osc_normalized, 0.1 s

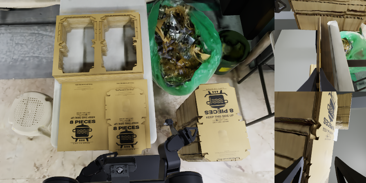R 245 -314 235, 46 -79 -40, 12 -39 91, 49. L 172 62 27, 51 -86 -1, -1 1 -100, 4. Camera 80 -48 1324, 32 -2 -95, -4 -100 0

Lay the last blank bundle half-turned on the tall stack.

[0.010, 0.026, -0.009, -0.006, -0.046, 0.094, 0.01, -0.006, 0.012, 0.086, 0.000, 0.000, 0.000, 1.00]
